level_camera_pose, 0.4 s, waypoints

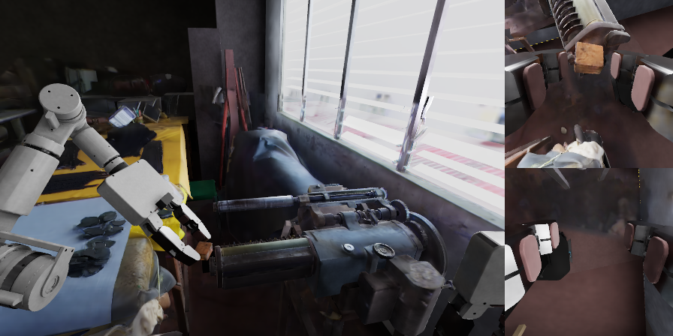R 447 536 313, 0 100 0, 100 0 -5, 101. L -147 447 517, 65 75 -12, -17 0 -99, 75. Base. Head 0 23. Camera 614, 0 38 92, 100 1 0
R612634328500600500600500495101 L463612379565575488483500401075 B500500500 E500500

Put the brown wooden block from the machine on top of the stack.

L464613379566575488483499401069
